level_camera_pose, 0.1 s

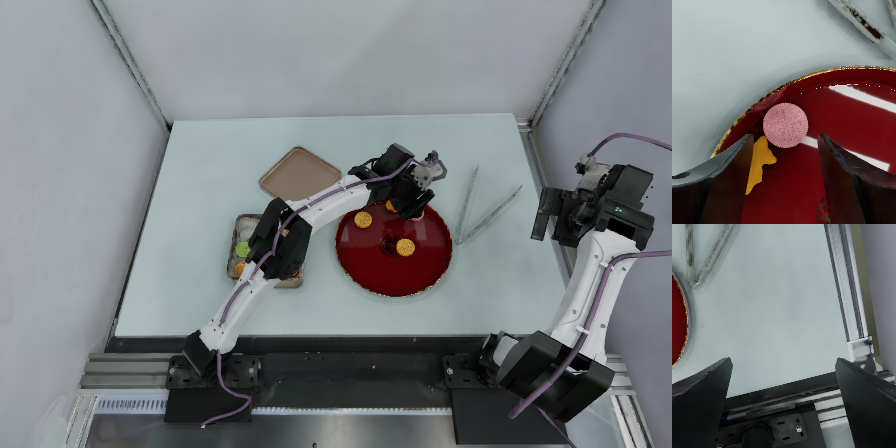R 427 738 397, 15 82 55, 96 0 -27, 85. L 178 908 589, 70 68 23, 33 -2 -94, 53. Camera 967, -3 86 51, 100 3 0
R607684349515582555596500473085 L545727397570568523533498406053

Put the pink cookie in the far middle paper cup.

R607684349515582555596500474085 L546729398569567526535501406052
